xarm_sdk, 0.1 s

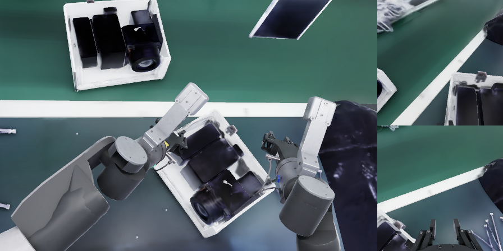R 385 -201 172, 66 -28 -69, -39 -92 0, 29. L 429 8 113, 50 -54 -68, -74 -67 0, 12. Camera 130 199 877, 37 -25 -90, -10 -97 23
right.set_servo_cartesian([385.5, -201.3, 171.5, 179.8, -46.0, -22.7])
right.set_gripper_position(356)
left.set_servo_cartesian([429.5, 8.0, 112.7, -179.7, -47.2, -47.9])
left.set_gripper_position(139)

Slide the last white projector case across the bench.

right.set_servo_cartesian([385.5, -201.2, 171.4, 179.8, -46.0, -22.7])
right.set_gripper_position(366)
left.set_servo_cartesian([420.4, 14.8, 115.7, -179.9, -47.9, -40.2])
left.set_gripper_position(0)
